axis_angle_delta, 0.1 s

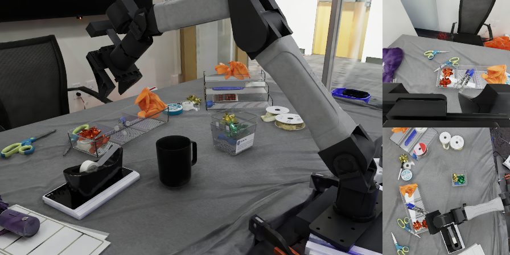R 596 117 182, 74 19 -64, 24 -97 0, 65. Camera -168 542 440, 68 -62 -39, -68 -73 -2

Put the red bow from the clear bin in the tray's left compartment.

done
